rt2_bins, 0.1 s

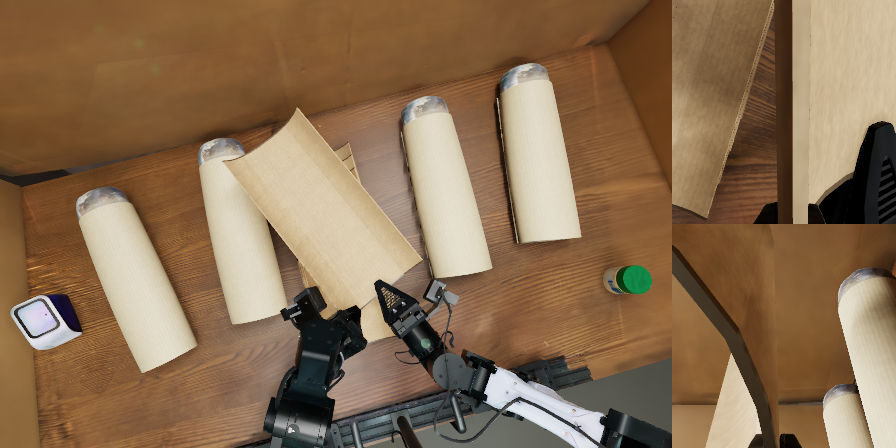R 299 -12 232, 93 38 -3, -3 -1 -100, 3. L 267 54 259, 40 -52 -75, 29 -70 65, 4. Camera 313 70 1034, 15 -4 -99, -28 -96 0

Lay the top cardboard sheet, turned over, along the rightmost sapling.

0 128 128 128 128 128 128 255 128 128 128 128 128 128 255
